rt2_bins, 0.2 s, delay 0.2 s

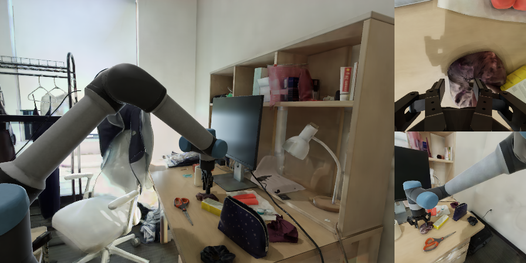R 685 257 45, 0 0 -100, -31 -95 0, 44. Camera 155 -498 451, 52 84 -13, 85 -52 2

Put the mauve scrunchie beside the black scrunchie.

0 128 128 124 128 128 128 123
